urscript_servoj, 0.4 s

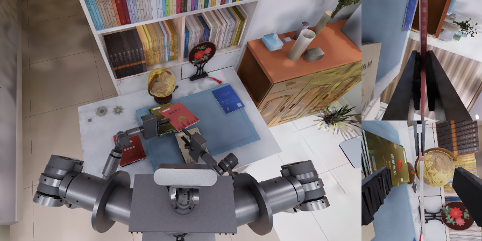R joints 100 -89 -119 -112 -10 49 -68, 365 -13 218, 76 60 -23, 32 -5 95, 60. L joints 77 96 -79 -101 -40 53 -62, 470 86 182, 44 -88 -15, 32 0 95, 5. Camera -146 24 1358, 47 -1 -88, 1 -100 2
servoj([1.7385, -1.5512, -2.0853, -1.9605, -0.1670, 0.8598, -1.1867]) # right
rq_move(97) # right
servoj([1.3466, 1.6795, -1.3840, -1.7712, -0.6986, 0.9332, -1.0879]) # left
rq_move(242) # left

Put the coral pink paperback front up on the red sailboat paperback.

servoj([1.7396, -1.5519, -2.0649, -1.9582, -0.1397, 0.8663, -1.1729]) # right
rq_move(1) # right
servoj([1.3513, 1.6604, -1.3830, -1.7854, -0.7118, 0.9460, -1.0896]) # left
rq_move(255) # left
